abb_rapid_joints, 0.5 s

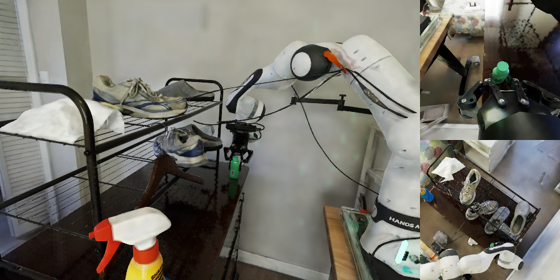R joints -30 44 -12 -89 37 95 30, 508 -254 44, -6 70 -71, 100 6 -2, 38. Camera 293 682 443, 33 -90 -28, -93 -35 5
MoveAbsJ [-30.1,44.3,-12.1,-88.7,37.3,95.2,30.3], vmax, fine, tool0;
g_MoveTo 37.7;

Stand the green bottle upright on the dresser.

MoveAbsJ [-32.1,44.5,-10.1,-88.6,38.4,95.1,30.3], vmax, fine, tool0;
g_MoveTo 0.2;
